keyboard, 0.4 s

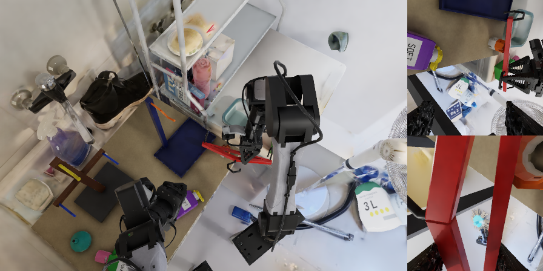R 139 849 278, -19 79 -58, 15 61 78, 41. L -67 730 132, 35 77 54, 36 -64 68, 59. Camera 987, 0 92 39, 100 0 0

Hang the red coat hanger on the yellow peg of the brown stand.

R> a33 f3 s42 k6 q4 j3 x41 L> d23 f31 w2 k1 q1 l7 x1
